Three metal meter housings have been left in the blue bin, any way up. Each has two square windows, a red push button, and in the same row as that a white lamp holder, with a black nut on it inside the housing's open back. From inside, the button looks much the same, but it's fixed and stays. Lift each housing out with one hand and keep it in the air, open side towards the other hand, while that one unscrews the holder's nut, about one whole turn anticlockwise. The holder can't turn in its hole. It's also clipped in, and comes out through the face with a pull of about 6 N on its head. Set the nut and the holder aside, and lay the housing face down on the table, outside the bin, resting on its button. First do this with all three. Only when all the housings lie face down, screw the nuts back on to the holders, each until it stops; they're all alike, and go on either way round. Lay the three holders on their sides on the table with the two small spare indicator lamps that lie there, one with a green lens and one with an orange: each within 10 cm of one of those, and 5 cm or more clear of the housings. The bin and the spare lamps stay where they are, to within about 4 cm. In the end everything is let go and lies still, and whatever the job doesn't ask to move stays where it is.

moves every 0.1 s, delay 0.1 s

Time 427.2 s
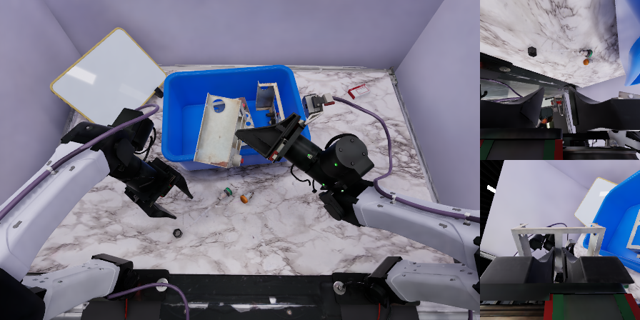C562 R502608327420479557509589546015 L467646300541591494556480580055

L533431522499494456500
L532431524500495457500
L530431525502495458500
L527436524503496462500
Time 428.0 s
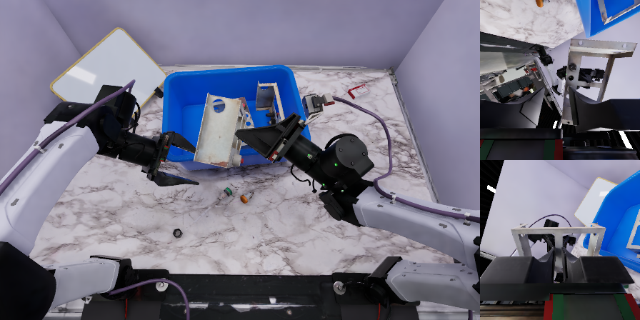C562 R502608327420479557509589546015 L481621311584554498527461588055

L507470510505500486500
L505476507505501489500
L504479505505501491500
L503480505506501492500
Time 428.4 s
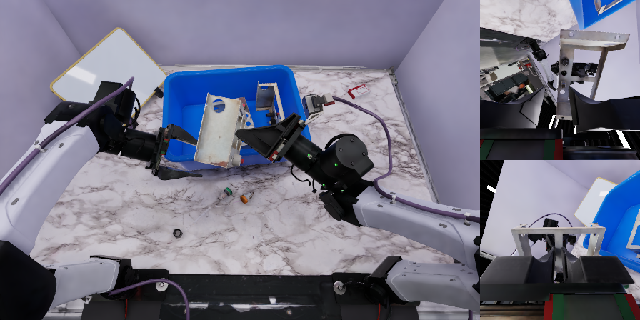C562 R502608327420479557509589546015 L482619312587549499524460588055

L503481504506501492500
L503483504505501493500
L502487502504501495500
L501492500502500497500
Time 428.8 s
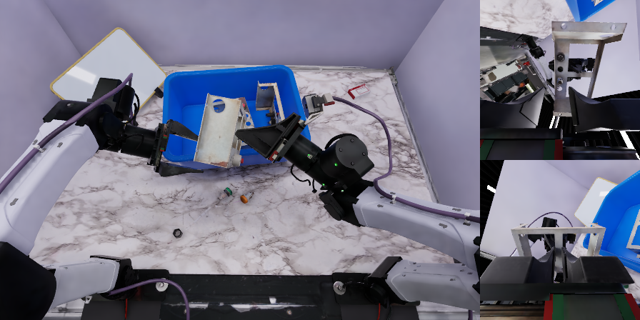C562 R502608327420479557509589546015 L483615314590544500522455587055

L500496499
hold
hold
hold
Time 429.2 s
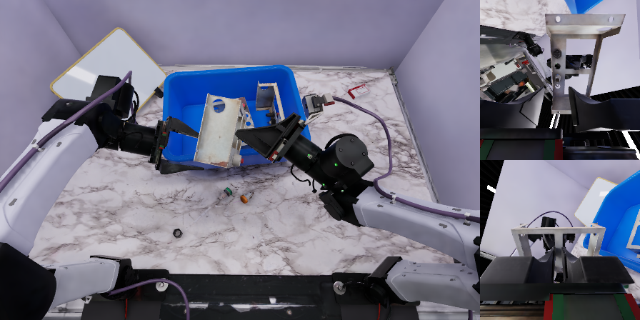C562 R502608327420479557509589546015 L483614314590543500521454586055

hold
hold
hold
L499503500
L500503500
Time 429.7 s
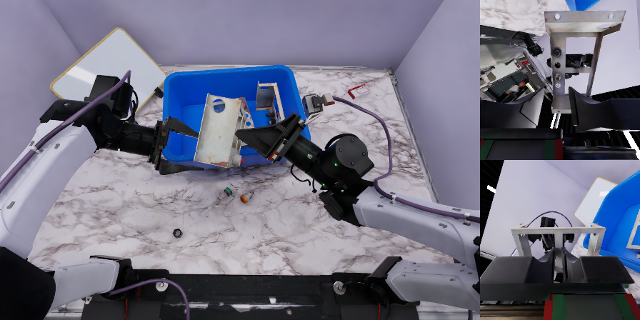C562 R502608327420479557509589546015 L483613314590543501521453586055

L500503500
L511503500
L521504500
L524504500
L522505500
L517505504
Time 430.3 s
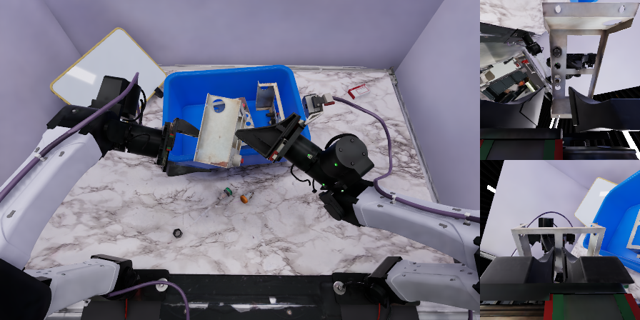C562 R502608327420479557509589546015 L488613312591542500522454586055

L511506504
L507506503
L504506503
L503506502
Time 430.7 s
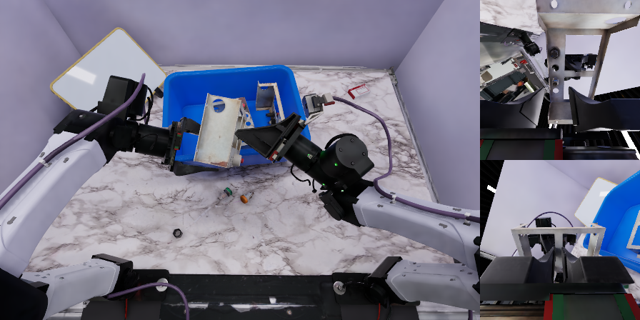C562 R502608327420479557509588546015 L490613313591542501520454587055

L507507500
L510507499
L512506498
L512503499
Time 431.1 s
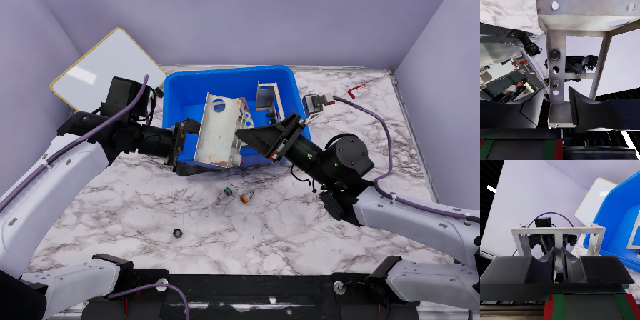C562 R502608327420479557509588546015 L492614312591542500521455587055

L510503500
L510503501
L510504501
L510504501
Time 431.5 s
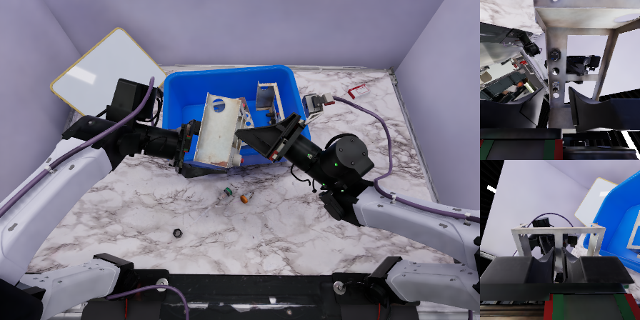C562 R502608327420479557509588546015 L495613312591543500521455587055

L507504501
L504503502
L502503502
L502503501
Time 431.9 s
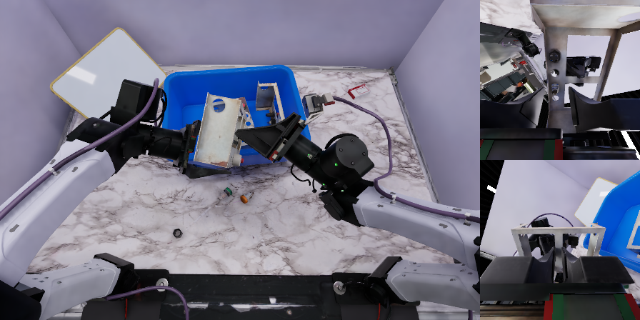C562 R502608327420479557509588546015 L497614312590543501521455587055

L502503500
L502503500
L501503500
L501502500
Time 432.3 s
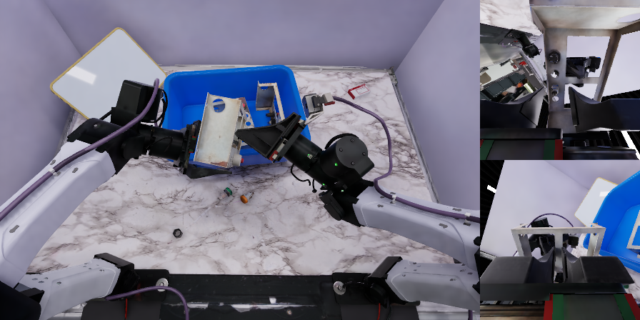C562 R502608327420479557509588546015 L497614312590543501521455587055

hold
hold
L500500500500500499460
L500500500499500499460
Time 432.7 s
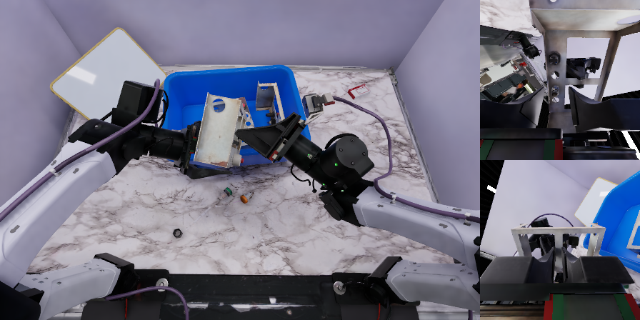C562 R502608327420479557509588546015 L497615312590543502521454586046

L500500500499500499460
L500499500499500499464
L500499500499500499464
L500499500499500499464
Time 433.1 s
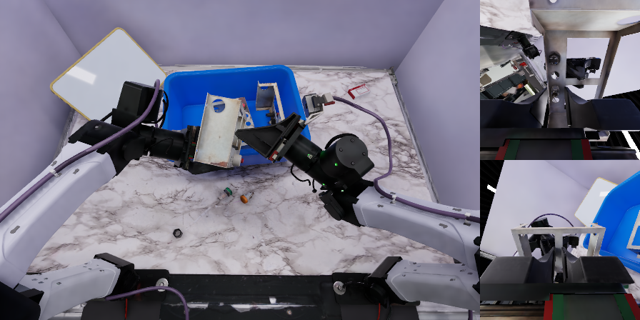C562 R502608326420479557509588546015 L497615312590543502520454586037

hold
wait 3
R500500500500500500524
R500500500500500500524
R500500500500500500522
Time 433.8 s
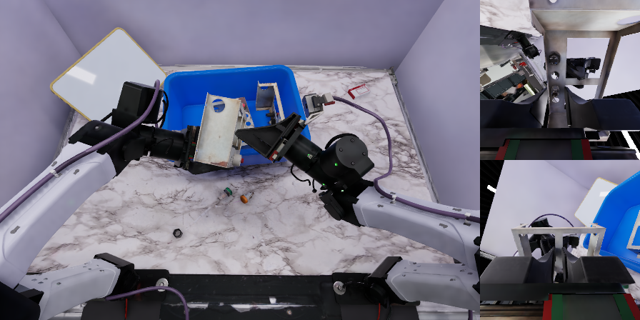C562 R503606326421476556508588548036 L497615312590543502520456587037

R499508501
R499510501497500498500
R499510501497500498500
R499510501497500498500
R499510501497500498500
R499510501497500498500
R503510501497500498500
R506510500497500498500
R517510498498499498500
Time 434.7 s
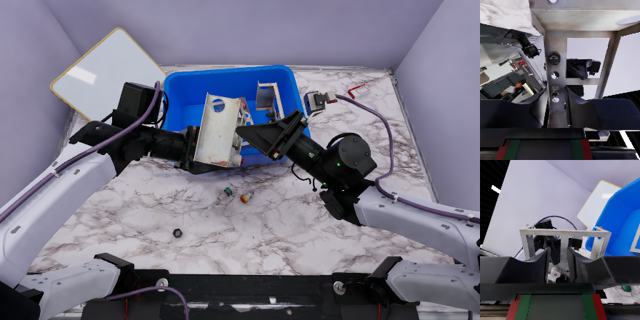C562 R503605326421476556507588548038 L497615312590543501520456587037

R528510496498499498500
R531518483495490490500
R526525472492480481500
R515527464492471476500
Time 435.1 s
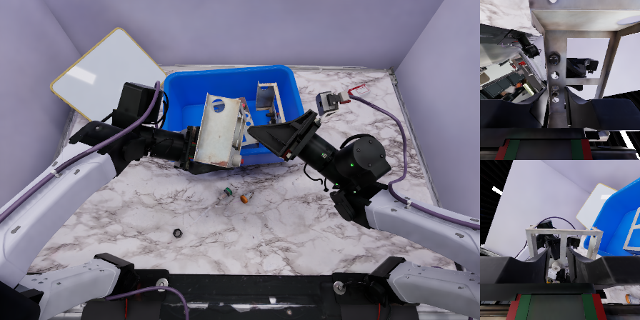C562 R511604324419478554508587548038 L497615312590543501520455587037

R507530462492467473500
R501524465494465475500
R502518466495465479500
R504516470495468484500
